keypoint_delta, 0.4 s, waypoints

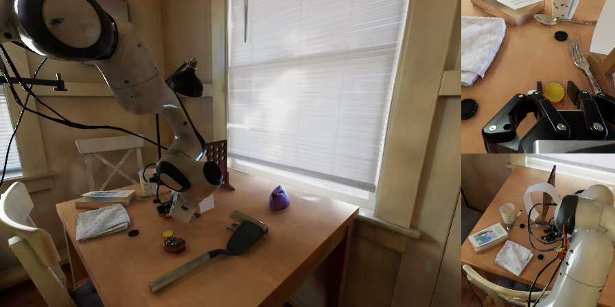R -233 406 777, -55 62 56, 71 0 70, 45. Camera 429, 0 23 97, 100 0 0

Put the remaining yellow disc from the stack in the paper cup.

R498496500532500531469500469
